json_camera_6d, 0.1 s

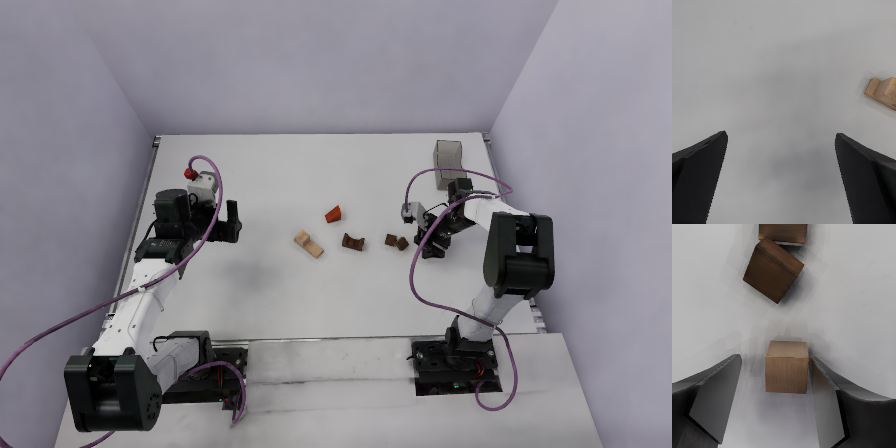R 255 64 1045, -51 37 78, 23 -81 54, 56. L -285 -8 906, 20 -39 90, 98 16 -15, 91. Camera 952, 3 -51 -86
{"right": {"position": [0.255, 0.064, 1.045], "rotation": [-0.828, -0.454, -0.328, 0.232, -0.811, 0.536], "gripper": 0.056}, "left": {"position": [-0.285, -0.008, 0.906], "rotation": [0.080, -0.909, -0.410, 0.976, 0.156, -0.154], "gripper": 0.091}}

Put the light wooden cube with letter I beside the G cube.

{"right": {"position": [0.256, 0.057, 1.054], "rotation": [-0.828, -0.456, -0.326, 0.253, -0.823, 0.508], "gripper": 0.052}, "left": {"position": [-0.285, -0.008, 0.905], "rotation": [0.080, -0.908, -0.410, 0.976, 0.155, -0.154], "gripper": 0.091}}
